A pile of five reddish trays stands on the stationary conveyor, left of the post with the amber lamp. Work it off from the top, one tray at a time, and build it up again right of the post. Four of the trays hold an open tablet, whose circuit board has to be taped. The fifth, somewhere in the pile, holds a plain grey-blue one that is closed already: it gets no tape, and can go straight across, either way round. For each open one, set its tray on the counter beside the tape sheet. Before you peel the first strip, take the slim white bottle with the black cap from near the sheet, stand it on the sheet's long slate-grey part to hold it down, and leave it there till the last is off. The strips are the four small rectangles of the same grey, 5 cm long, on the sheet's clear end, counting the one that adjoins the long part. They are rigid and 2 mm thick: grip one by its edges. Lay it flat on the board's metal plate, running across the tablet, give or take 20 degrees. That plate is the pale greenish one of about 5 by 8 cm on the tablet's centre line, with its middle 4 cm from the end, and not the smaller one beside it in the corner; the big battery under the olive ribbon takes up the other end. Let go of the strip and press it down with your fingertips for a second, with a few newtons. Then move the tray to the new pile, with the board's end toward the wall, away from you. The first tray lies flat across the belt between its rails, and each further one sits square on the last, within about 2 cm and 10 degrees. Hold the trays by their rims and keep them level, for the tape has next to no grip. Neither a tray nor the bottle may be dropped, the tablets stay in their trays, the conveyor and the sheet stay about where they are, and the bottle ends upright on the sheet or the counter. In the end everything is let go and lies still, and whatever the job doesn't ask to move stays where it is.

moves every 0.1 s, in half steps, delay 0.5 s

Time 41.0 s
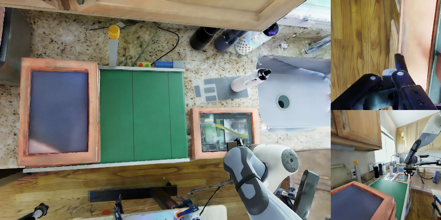C575 R628726232501600500497500600034e567586165

R498504496
R498502496
hold
R498480499
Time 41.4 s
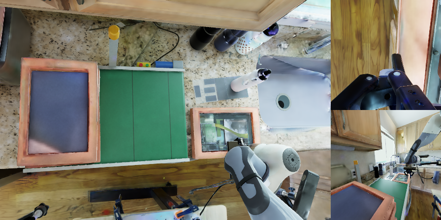C575 R628726232500600500498500600036e567586165

R498460499
R495442516500486500500
R491426532501474498500
R488436549501462498537
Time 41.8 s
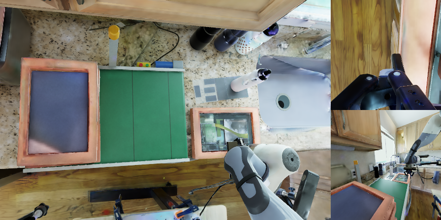C575 R628727232500600499498501600036e568586165

R485454557500454496537
R485474561500448496536
R486488562498446496522
R489496566498446496508
R493500571496448495500
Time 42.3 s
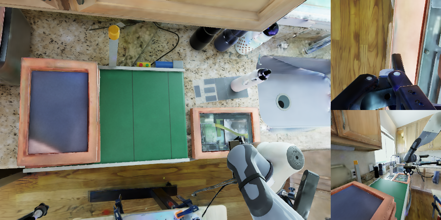C575 R627722235498600500490500600036e567586163

R493504574498448496500
R493504574498448496500
R493502574497448498500
R492500576497448498500
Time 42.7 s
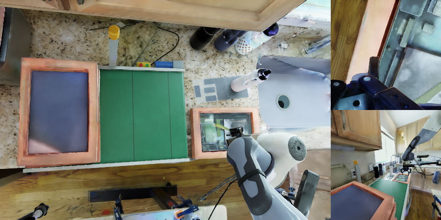C575 R624717243499600501468498595073e566585163

R494500577498448496500
R494500577498448496500
R494502577498448496500
R495500575498446496500
